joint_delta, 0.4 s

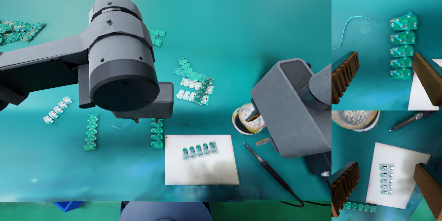R joints 58 65 -104 -67 -95 -23, 407 -201 142, -1 0 -100, -98 -21 1, 49. L joints -46 100 -67 -101 92 -78, 460 54 68, 0 -1 -100, 0 -100 1, 49. Base. Head 0 66. Camera 304 2 481, 41 0 -91, 0 -100 0

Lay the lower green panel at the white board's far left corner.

R500500500500500500501 L414322344418525510499 E500500
